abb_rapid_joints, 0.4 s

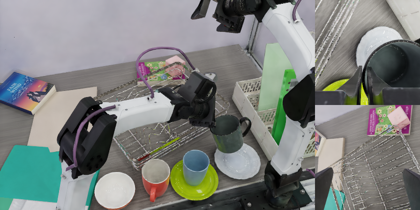R joints 7 96 115 -51 -7 32, 437 -208 382, 83 23 -51, -7 -86 -50, 93. L joints -63 112 89 -19 -1 -31, 226 -173 153, 36 -66 -66, -60 -70 38, 5. Camera -348 148 890, 67 -17 -72, -24 -97 0
T_ROB_R: MoveAbsJ [7.2,95.5,115.4,-51.0,-6.9,31.5], vmax, fine, tool0;
T_ROB_R: g_MoveTo 92.6;
T_ROB_L: MoveAbsJ [-63.4,111.5,88.9,-18.7,-1.3,-31.1], vmax, fine, tool0;
T_ROB_L: g_MoveTo 5.1;

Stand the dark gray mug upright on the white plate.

T_ROB_R: MoveAbsJ [6.7,95.9,115.6,-56.9,-6.6,30.5], vmax, fine, tool0;
T_ROB_L: MoveAbsJ [-72.2,126.6,114.8,-37.9,-14.8,-21.9], vmax, fine, tool0;
T_ROB_L: g_MoveTo 0.0;
